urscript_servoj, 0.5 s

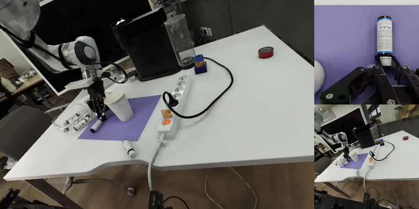R joints -7 51 17 -95 -5 117 20, 529 106 17, -48 8 -87, 17 98 0, 21. Camera 48 -428 376, 75 39 -53, 20 -90 -38
servoj([-0.1231, 0.8973, 0.3003, -1.6502, -0.0876, 2.0401, 0.3495])
rq_move(195)

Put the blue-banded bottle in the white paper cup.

servoj([-0.1344, 0.8153, 0.3102, -1.6188, -0.0725, 1.9324, 0.3532])
rq_move(255)
